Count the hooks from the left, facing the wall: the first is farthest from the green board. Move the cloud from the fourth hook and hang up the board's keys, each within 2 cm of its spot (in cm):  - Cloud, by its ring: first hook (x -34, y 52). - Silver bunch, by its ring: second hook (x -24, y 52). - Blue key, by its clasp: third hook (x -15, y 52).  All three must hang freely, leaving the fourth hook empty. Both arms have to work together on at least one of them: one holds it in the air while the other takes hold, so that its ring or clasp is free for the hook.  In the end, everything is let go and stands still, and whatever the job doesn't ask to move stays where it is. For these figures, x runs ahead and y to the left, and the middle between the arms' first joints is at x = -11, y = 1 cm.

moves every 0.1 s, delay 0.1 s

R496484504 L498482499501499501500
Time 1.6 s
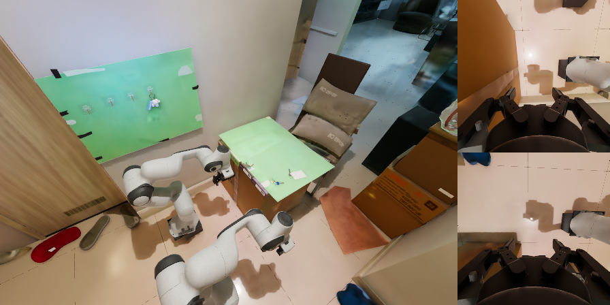C546 R557772332497600499415497447085e457685273 L490770436497600500412498452085e387689377

R491468508501501500500 L495464497502497501500
R484445514502502501500 L491437495503495503500
R476428520503503502500 L488418494505494504500
R472418523504503502500 L486407494506493504500
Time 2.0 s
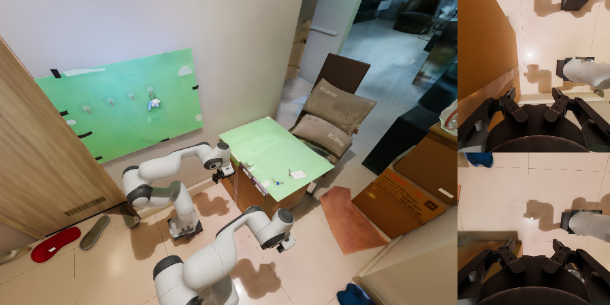C546 R555760335497600500414498448085e456686272 L489757435496600501413497450085e386690376

R471415524504503502500 L485404495506492505500
R471416523503503502500 L484406497506491505500
R472418523503503503500 L484408498506491506500
R473420524503504503500 L482410500506491507500
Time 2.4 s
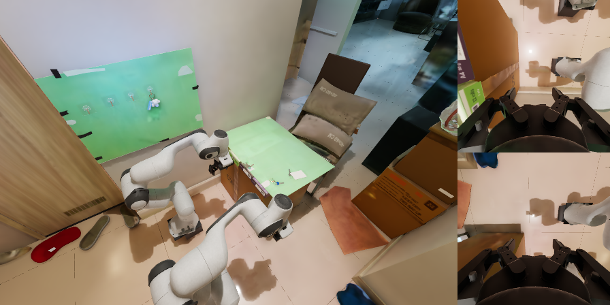C546 R548735342498600505413501450085e453687270 L484729432494600506417499445085e386691374

R474421525503504504500 L480411501505491507500
R476429533502503504500 L478412505513486506500
R479437540502503505500 L475413508521481504500
R483452554502503506500 L470414510531474503500
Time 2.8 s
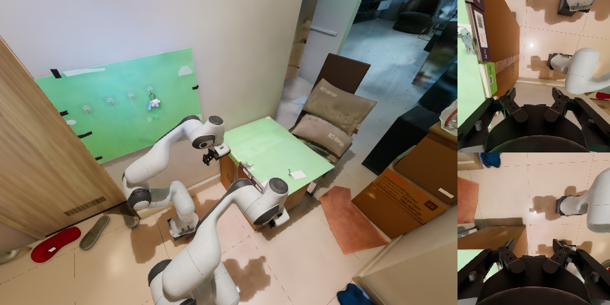C546 R540712349499599510412504453085e455686272 L476703433490598517423503436085e389690372

R486464565502504506500 L464415509538470501500
R488478576501504507500 L458416509542468500500
R489487584501504507500 L452418509544467498500
R491492589502503506500 L447420509545466498500
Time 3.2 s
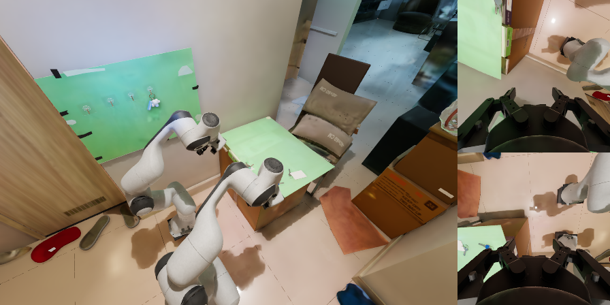C546 R536703368496599513410503456085e463682279 L465677437480583551444534424085e393692364

R493493593503503505500 L445422510545466497500
R494493594504504505500 L446422511546467497500
R494492595505504505500 L447423512546468497500
R494492595505504505500 L447423511547468497500
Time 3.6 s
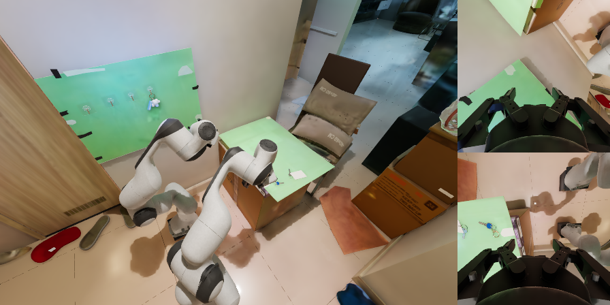C546 R533702390495599516409502459085e472678288 L451655439464558573467565432085e396696355

R493492596505504505500 L447425511547467498500
R494492591505504504500 L451431510544469498500
R496493586504504503500 L454438509541471499500
R500494568503503502500 L464454507532477499500
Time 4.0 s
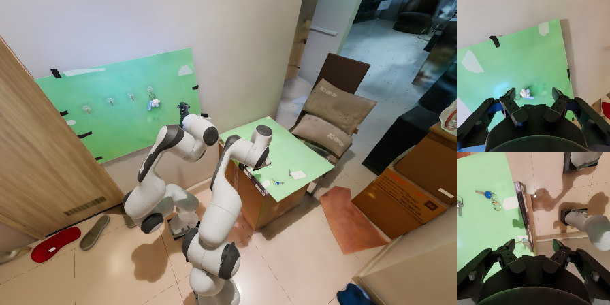C546 R529700419492597522407501462085e486678302 L434628443438521576489593466085e403699348

R502495553502503502500 L472467506525483500500
R504496534 L482483504515490500500
R505496521 L489493502509495500500
R504497512 L494499501505497500500
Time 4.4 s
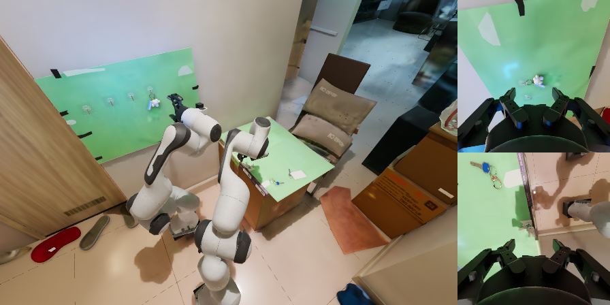C546 R529700430490597524407499464085e495679310 L428619444428508569494598482085e408699346

R503498507 L495500501504498501500
R501499505 L496501501503499501500
R501500504 L496501501503499501500
R500501503 L496502501
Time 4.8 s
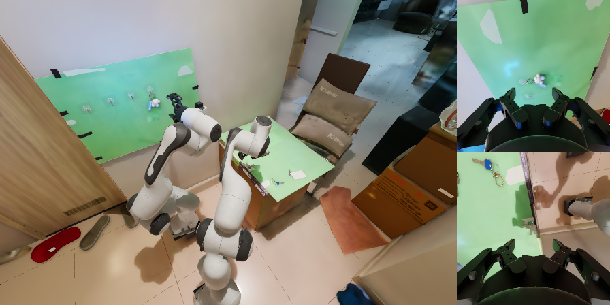C546 R530699431490596525407500464085e496680312 L427619444428507569494598484085e408699345

R500502502 L497502500
L498501500
hold
R500500498
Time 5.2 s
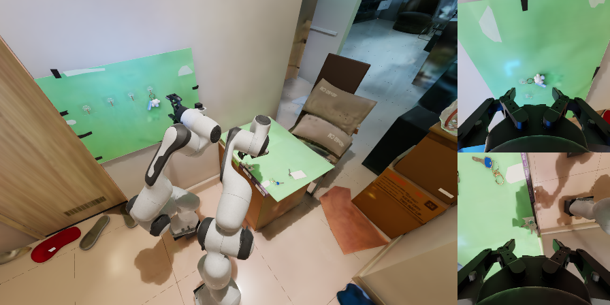C546 R530699433491597524406500465085e497680313 L426620444428505569493599485085e408700344

R500499497
R499499498
hold
hold
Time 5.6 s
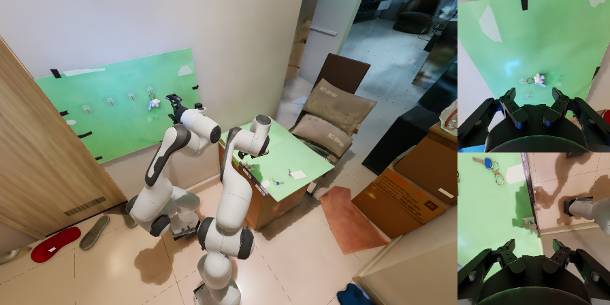C546 R530699432490597524406499465085e497680313 L426620444428505569493599486085e408700344

hold
hold
R503510498500497500475 L494502505499503500473
R506519497500495500475 L487504509499507500473
R510533495500492500478 L477509514499512500477
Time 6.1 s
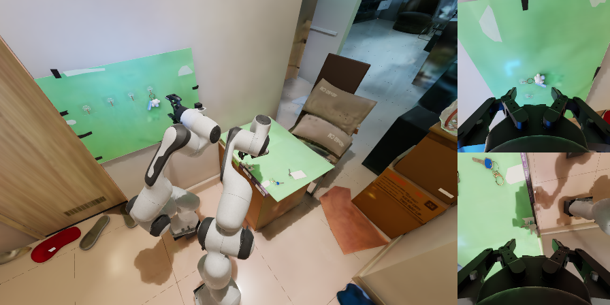C546 R530699432490597523407499464077e497680313 L426619445428505569493599486077e407701344

R515544494501489500487 L470514517499516501486
R516541495502490500500 L467518518498519501495
R513534494503492500500 L466520517498520502500
R507520494504495500500 L473519513498517503500
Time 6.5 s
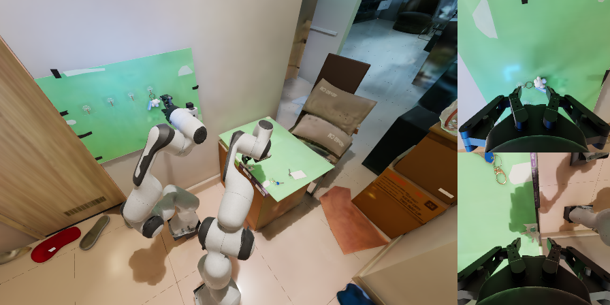C546 R534711431488598519411498455060e497680312 L415621451439506579493599487058e397705343

R502509495505497500500 L481516510499514503500
R500503495505498500500 L491512505499509503500
R500500495505499500500 L499508501499506503500
R501500496505499500500 L503504499499503504500
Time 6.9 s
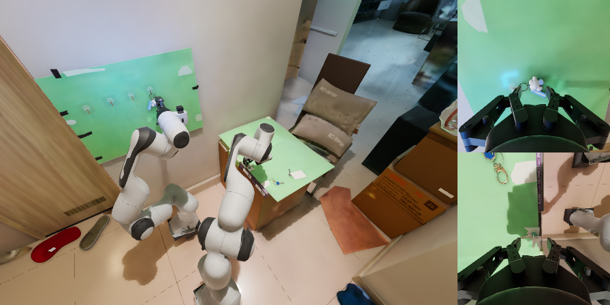C546 R534713431488598519412498453060e497680311 L410625454448506585493599488058e387711344

R501501497505499501500 L504502499499502504500
R501503496503500500500 L503502500498501503500
R501506496 L502502499498501503500
R499507498 L502501499
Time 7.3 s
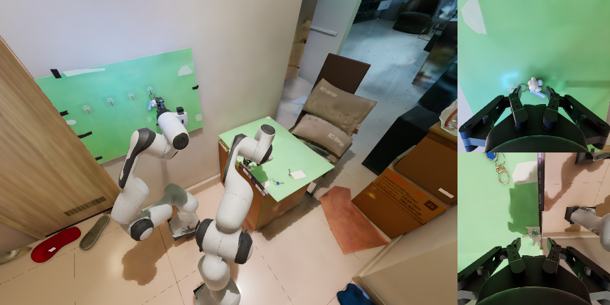C546 R535712430488597523412500453060e495679310 L410625454448505585491599488058e386712344

R498506500 L502501498
R499503501 L501501498
hold
R500499502
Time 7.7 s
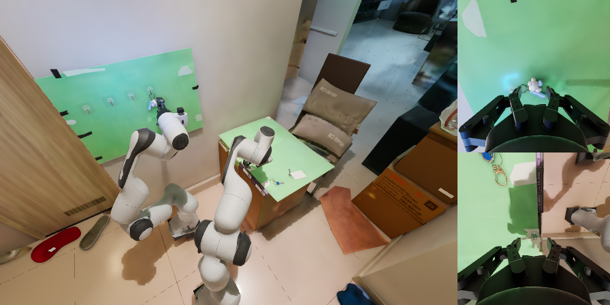C546 R534714430488597522412500453060e494679309 L411625454449505586489599487058e386712344

R500498502
R500498502
R500498502
R500498502
R500498502
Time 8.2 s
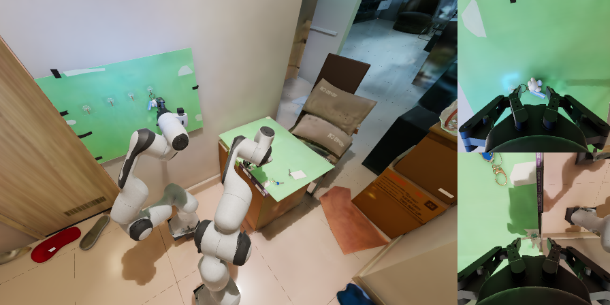C546 R534714430488597522412500453060e494679309 L411626454449505586489599487058e385712344

R500498502
R500498502
hold
hold
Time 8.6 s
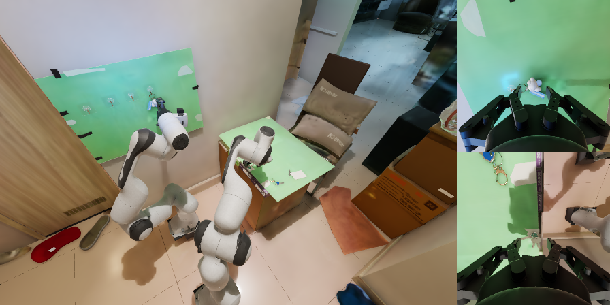C546 R534714430489597523412500453060e494679309 L410626454449506586489599487058e385712344

hold
hold
hold
R499505502499500501462 L499499503
R498508502499499501462 L497499505
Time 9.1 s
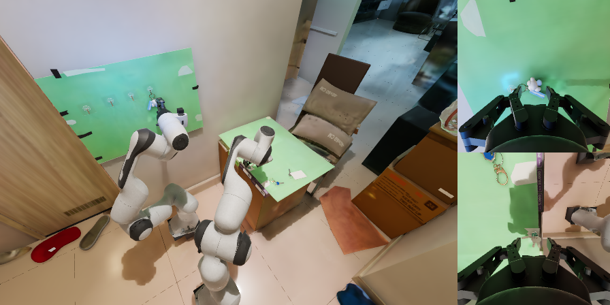C546 R534713430488597523412500453058e494679309 L410626454449506586489599487058e385712344

R497512503499499501465 L495500509
R496515503500499500474 L493500513
R497516503500500500483 L492501517
R497516502501500499492 L493500519
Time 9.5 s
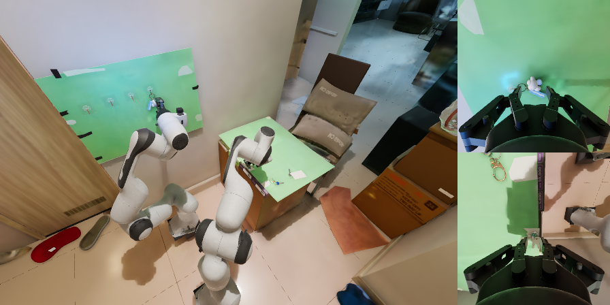C546 R534716431487597522412499452026e495679310 L409626454448506585489598487058e385712344

R498515501 L495499520
R498513501 L496498520
R498511499 L498498517
R499509499 L499497515502502499500
